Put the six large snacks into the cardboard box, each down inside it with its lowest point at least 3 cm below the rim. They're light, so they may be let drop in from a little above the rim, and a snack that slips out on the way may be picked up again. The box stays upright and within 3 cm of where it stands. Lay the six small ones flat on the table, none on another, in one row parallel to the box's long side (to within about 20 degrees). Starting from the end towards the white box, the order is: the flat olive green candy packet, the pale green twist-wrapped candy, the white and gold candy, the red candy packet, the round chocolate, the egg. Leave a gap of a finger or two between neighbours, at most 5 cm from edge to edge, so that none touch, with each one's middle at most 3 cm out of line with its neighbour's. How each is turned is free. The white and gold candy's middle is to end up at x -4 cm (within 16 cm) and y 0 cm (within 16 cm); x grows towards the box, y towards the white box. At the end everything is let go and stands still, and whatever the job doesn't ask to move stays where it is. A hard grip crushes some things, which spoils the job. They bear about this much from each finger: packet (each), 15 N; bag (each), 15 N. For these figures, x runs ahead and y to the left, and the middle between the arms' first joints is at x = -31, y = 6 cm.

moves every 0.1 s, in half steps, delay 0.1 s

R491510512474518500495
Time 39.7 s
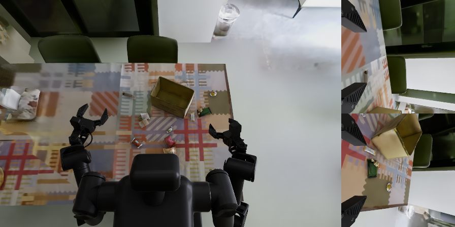C570 R568777342474559577595503530108e566763220 L398777366523527593597502476108e410770226

R487524519472530504495
R481486523480520501495e610482601
R477484517476510503495e657446595
R495492512460520500491e714398603
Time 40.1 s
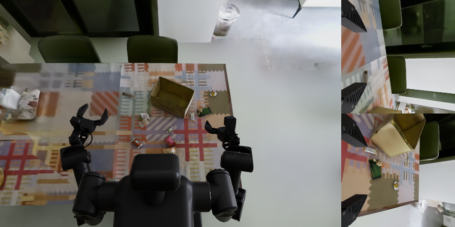C570 R564782345483569571598508517103e570765232 L398777366523527593597502476108e410770226

R491490516446532501491e735366632
R489486517436542502491e731344660
R495492512422552505491e720328683
R512510503408562505491e693322697
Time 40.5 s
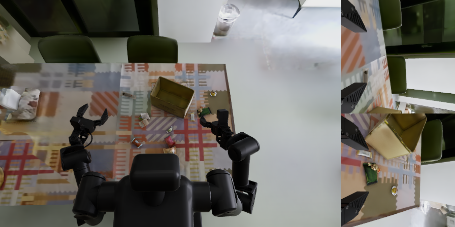C570 R554781355482570569598509517092e584759244 L398777366523527593597502476108e410770226

R535536490394570500491e650330705
R557564479384574493491e601350700
R571576478385570485491e561362686
R567570488401560482491e531374664
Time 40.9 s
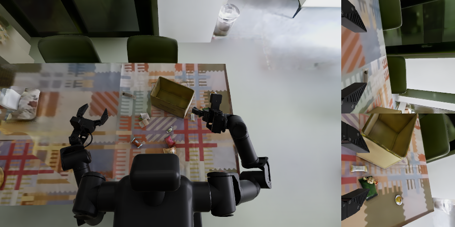C570 R547784358488590542598518489081e597745267 L398777366523527593597502476108e410770226

R541546510429544484491e504396634
R512528529455530489491e482426607
R492518540472520494491
R478522535482514499491
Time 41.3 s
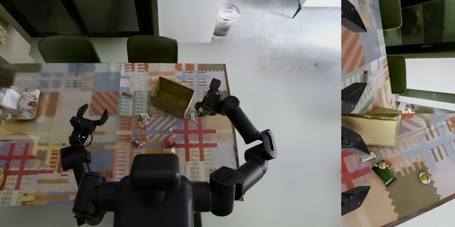C570 R551792361500600506592502461070e596730289 L398777366523527593597502476108e410770226

R476528533488510499491
R481542525492506500491
R485550519498502500491e481488525
R492532508500500500491e497484514
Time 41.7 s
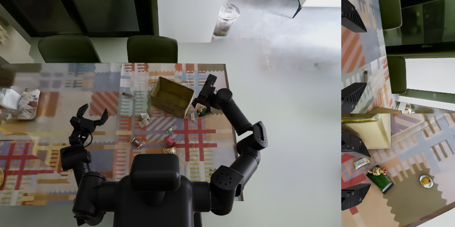C570 R546800367499600500590501457059e589729297 L398777366523527593597502476108e410770226

R506508502500500496491
R506498502500500498491
R504500500500500500491
R502500500500500500491
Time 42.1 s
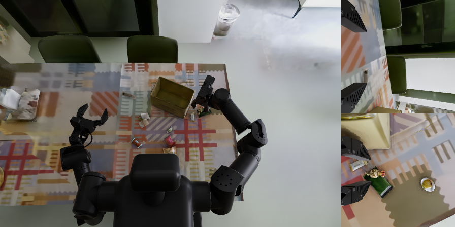C570 R546801367500600500590500457049e589728298 L398777366523527593597502476108e410770226

R502500500500500500493
R502500500500500500495
hold
hold
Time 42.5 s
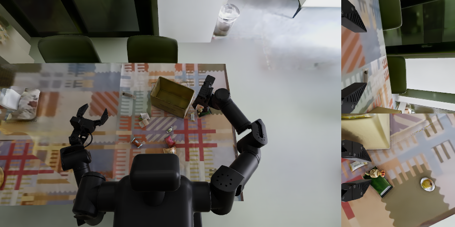C570 R547801367500600500590500457042e589728298 L398777366523527593597502476108e410770226

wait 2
R508518504
R516538509
R512542503498500500495
R500536498498500500495e496494508
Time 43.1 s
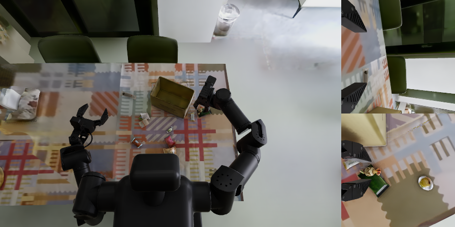C570 R549806368500600500590500457040e589728298 L398777366523527593597502476108e410770226

R496522498498498500491e500492506
R502504500500498498491
R502498502500500500491
R498500500500500500491
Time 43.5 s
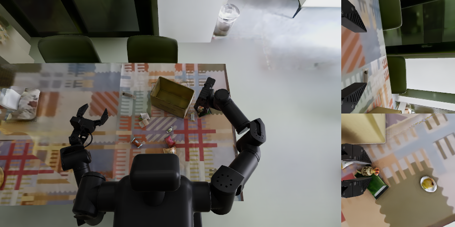C570 R549809368500600500591500458030e588727299 L398777366523527593597502476108e410770226

R500500500500500500491
R498500500500500500491
R498500500500500500491
R498500500500500500491
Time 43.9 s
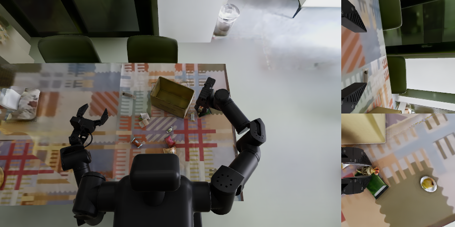C570 R549809368500600500591500458024e588727299 L398777366523527593597502476108e410770226

R500500500500500500495
R495472488500500500495
R489446475500500500495
R474454432502494500506
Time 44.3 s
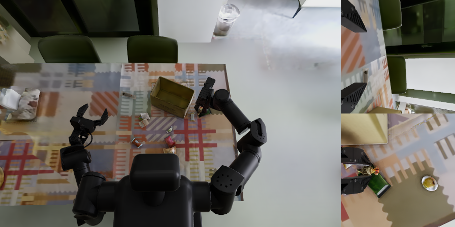C570 R548804366500600499591499458024e591727296 L398777366523527593597502476108e410770226

R462478392502490500500
R452500363498488500500e555490445
R452502361498488500500e547486453
R448502361498486500500
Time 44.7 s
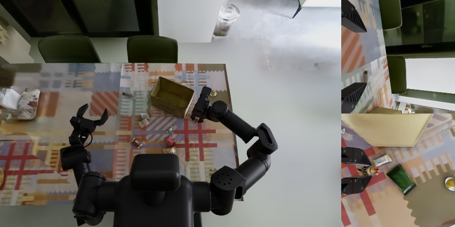C570 R539801343500600500593500463024e600726288 L398777366523527593597502476108e410770226

R442504362498488500500
R434506368498488500500
R425506371498488502500
R443532411498490502500
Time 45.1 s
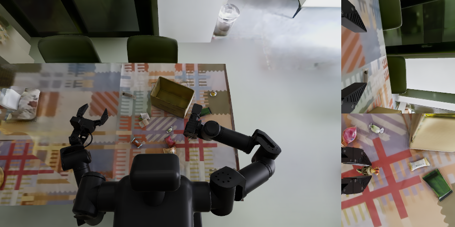C570 R527801318501600501595499470024e602728283 L398777366523527593597502476108e410770226

R463560446498494502500e484520505
R487554479e491502512
R500534492
R502514504
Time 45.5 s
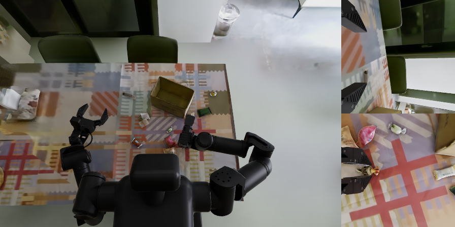C570 R522810311500600500596500472024e600731283 L398777366523527593597502476108e410770226

R500506500
hold
hold
hold
R500500500500500500514
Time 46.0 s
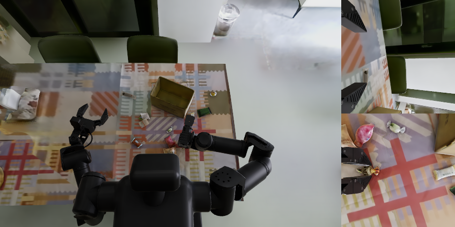C570 R522811311500600500596500473024e600731283 L398777366523527593597502476108e410770226

R500500502500500500513
R500474500500500500510
R500450500e507470516
R469440490502480500522e490472535
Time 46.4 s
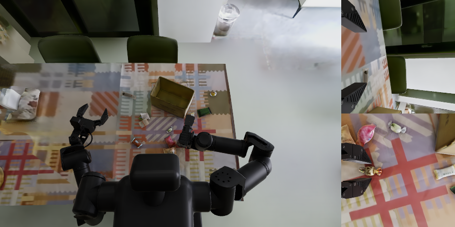C570 R521806310500600499596500472035e599731286 L398777366523527593597502476108e410770226

R445444479502460500522
R416468463500440502540
R410490461500432502537
R428520466500450500535e435502556
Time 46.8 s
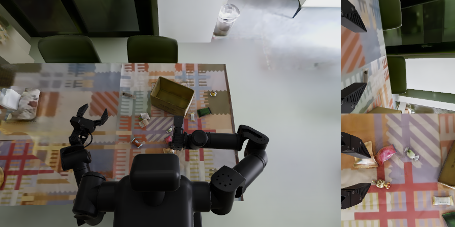C570 R507800304500600499600500510074e592729294 L398777366523527593597502476108e410770226

R449536477500474500521e449496543
R480526491500490498510
R494508498
hold
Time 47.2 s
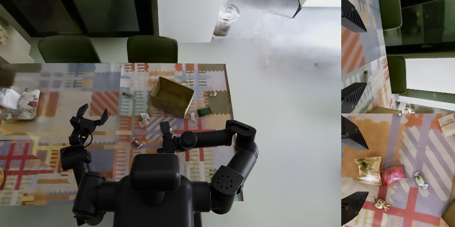C570 R501804301500600499598500521095e584730300 L398777366523527593597502476108e410770226

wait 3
R502514500
R502528500
R502540494
R502544492500498500500e493492510
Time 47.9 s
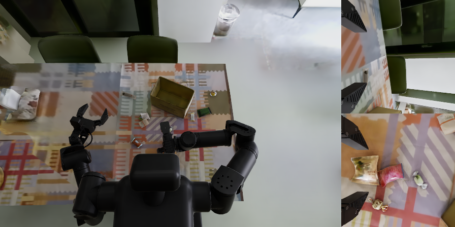C570 R501809302500600500598500520095e584730300 L398777366523527593597502476108e410770226

R502534492500498500495e491484516
R504522500502498498495
R500510502500500498495
R500504498498500500491
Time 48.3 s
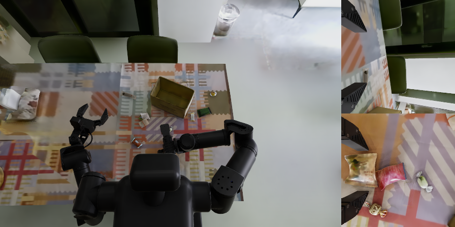C570 R501814301500600500598500521091e583729302 L398777366523527593597502476108e410770226

R500500498500500500491
R500500498500500500491
R500500498500500500491
R500500498500500500491
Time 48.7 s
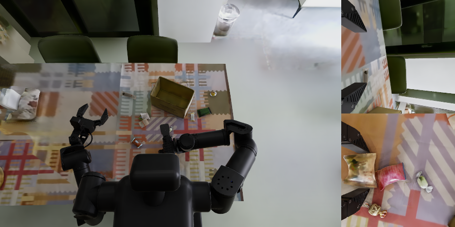C570 R501814301500600501598499521080e583729302 L398777366523527593597502476108e410770226

R500500498500500500491
R500500498500500500491
R500500498500500500491
R500500498500500500495
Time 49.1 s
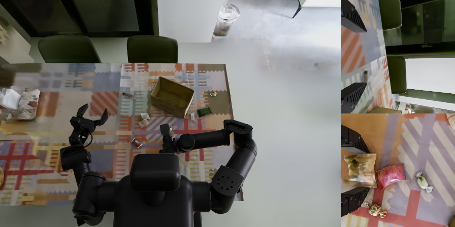C570 R501814301500600501598500521075e583729302 L398777366523527593597502476108e410770226

R500500498500500500495
R500480500500500500495
R500458500500500500506
R498428506
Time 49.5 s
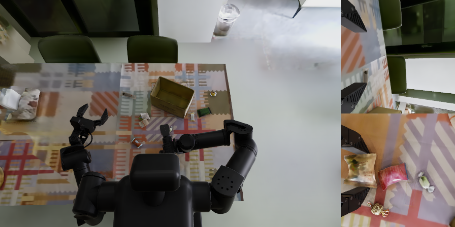C570 R502811299501600500598499522075e583727303 L398777366523527593597502476108e410770226

R498410508e507444524
R499400520e506430528
R502398534
R508410571510484501500
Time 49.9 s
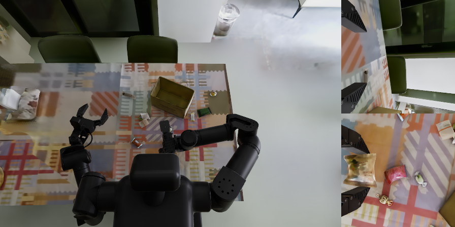C570 R502793301501600499598499521075e584717306 L398777366523527593597502476108e410770226

R510418599516470499500
R517428623520468497500e503406518
R517434627520468499500e499406516
R522438634520468497500
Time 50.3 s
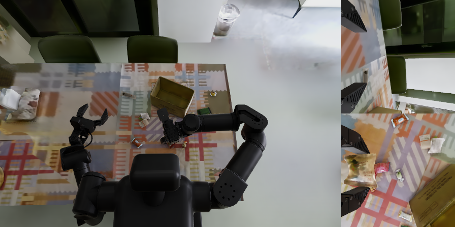C570 R505779321500600509589495544075e585703309 L398777366523527593597502476108e410770226

R523440630518466497500
R520446631518466497500
R518452633520468497500
R518466633518468497500
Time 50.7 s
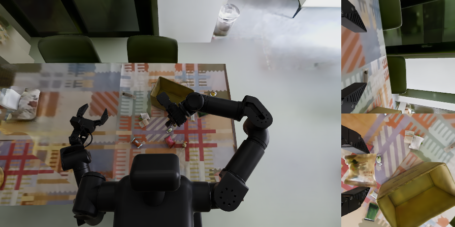C570 R509770346499598521575487565075e583694311 L398777366523527593597502476108e410770226

R518476633516466499500
R519488625516470499500
R516498613514472499500
R507502579508478500500e488502505
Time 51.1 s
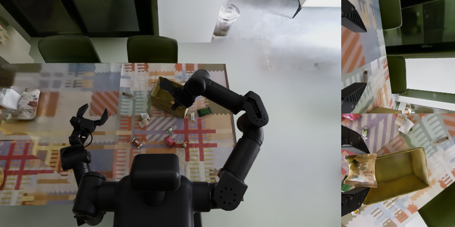C570 R514768371495595532558477578075e578694314 L398777366523527593597502476108e410770226

R503500556506484500500e498480502
R506494530506492498500
R504496508
R500496502
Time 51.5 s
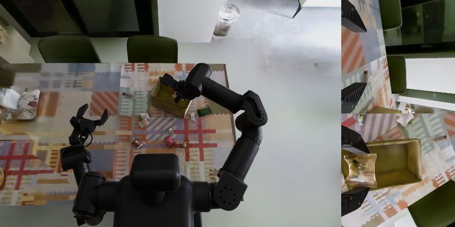C570 R514768378492594533552475582075e577694314 L398777366523527593597502476108e410770226

R500496502
R500496502
R500496502
R500496502
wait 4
R500498500500500500522
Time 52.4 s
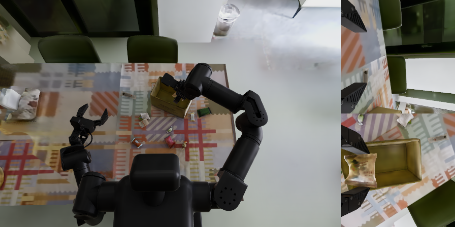C570 R514768378492594534552475582075e578694314 L398777366523527593597502476108e410770226

R500498500500500500522
R522498493496490496515
R545498487492482494505e535458480
R585504479491468489493e565440458
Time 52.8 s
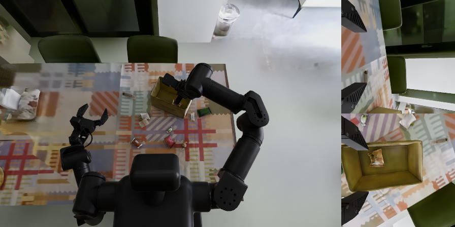C570 R517768376491595529546478586094e582691311 L398777366523527593597502476108e410770226

R616512475487456485495
R630542463483448483491
R633566460481444483491e578490436
R618598461479446481491
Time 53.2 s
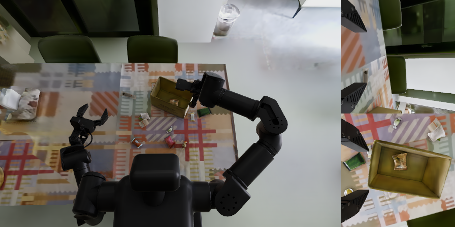C570 R539774372491598517511484598085e593685303 L398777366523527593597502476108e410770226

R592614467479450483491
R568622476479452485491
R559626479481456485491
R537606484488476491491e487556515
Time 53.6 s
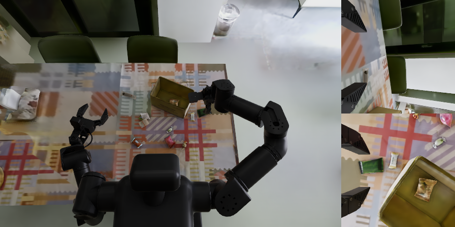C570 R553796368498600503474497597074e597690300 L398777366523527593597502476108e410770226

R521586489494496496493e494554508
R504548492
R500518496
R496500504
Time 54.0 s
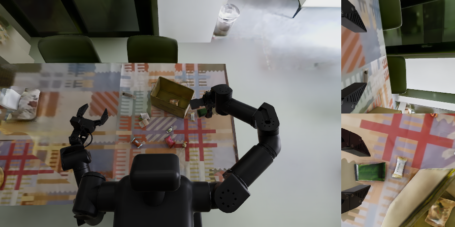C570 R556807366500600500473500596068e596696302 L398777366523527593597502476108e410770226

hold
hold
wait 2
R500520500
R502538500
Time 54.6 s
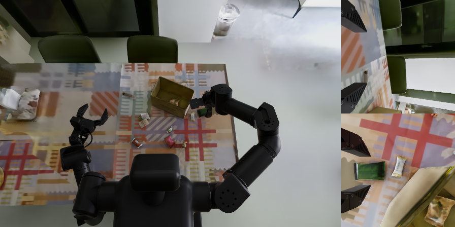C570 R556808367500600501472500596068e595697302 L398777366523527593597502476108e410770226

R504540496500498500495
R504532496500498500495
R502518498498500500491
R500508498498500500491
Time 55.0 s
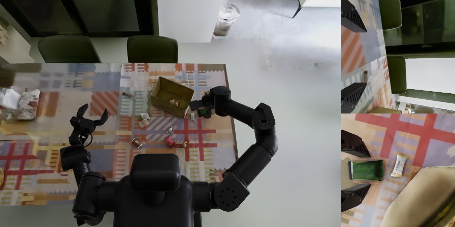C570 R556814367500600501472499596063e594699303 L398777366523527593597502476108e410770226

R500502498500500500491
R500502498500500500491
R500502498500500500491
R502500498500500500491
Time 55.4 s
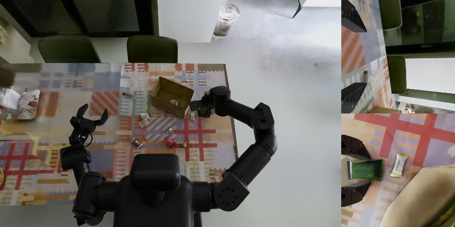C570 R556814367500600501471499596051e594700303 L398777366523527593597502476108e410770226

R502500498500500500491
R502500498500500500491
R502500498500500500491
R500500498500500500491
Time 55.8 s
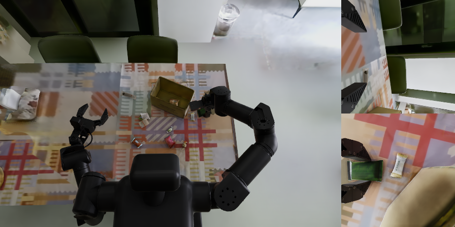C570 R556814367500600501471499596046e594700303 L398777366523527593597502476108e410770226

R500500500500500500495
R500500500500500500495
R500500500500500500495
R500476500500500500506
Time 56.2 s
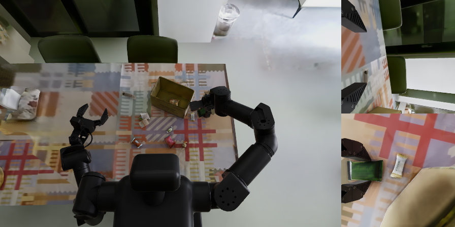C570 R556814367500600501471499596046e595699303 L398777366523527593597502476108e410770226

R500452500
R500416506
R498394508
R495372512510502503500
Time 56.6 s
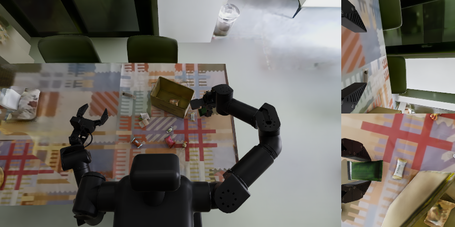C570 R556801365500600499472501596046e598694299 L398777366523527593597502476108e410770226

R495362512516504505500e547470447
R475360515520504507500e539478454
R453366519522504509500
R410402531522504507500
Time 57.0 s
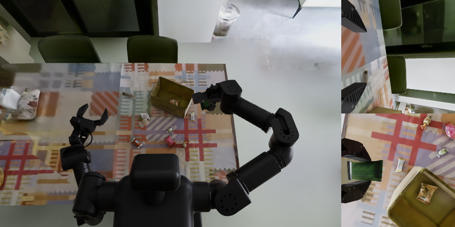C570 R552775367497599510475489596046e602688295 L398777366523527593597502476108e410770226

R382438539520504507500
R358478536518500507500
R358500536518502507500e428526570
R362512530516502505500e422540568
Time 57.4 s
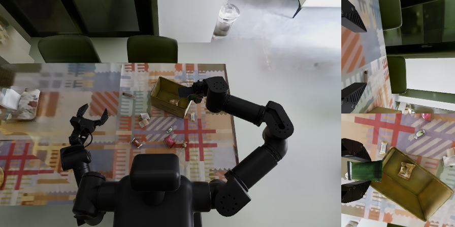C570 R529767376494597525480474595046e593686303 L398777366523527593597502476108e410770226

R364514528514502507500
R399508522510500505500
R429506514508500504500
R467502508
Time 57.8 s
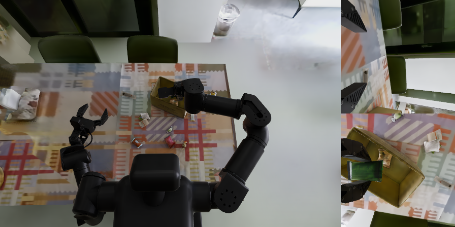C570 R508769381491594533482466592046e581692312 L398777366523527593597502476108e410770226

R486502501
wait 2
R496498500
R496498500
hold
